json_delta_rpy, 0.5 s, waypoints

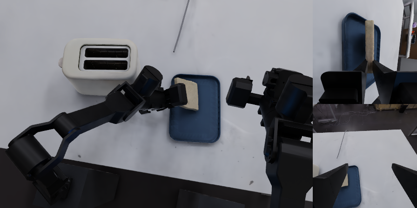R 349 -246 310, 77 0 -64, 0 -100 0, 86. L 337 -49 78, 35 -66 -67, 13 -67 73, 8. Camera 78 -39 917, 27 6 -96, 21 -98 0

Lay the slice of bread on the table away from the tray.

{"left": {"position": {"x": -60.6, "y": -16.6, "z": 67.7}, "rotation": {"roll": 1.7, "pitch": -4.0, "yaw": -4.7}}}
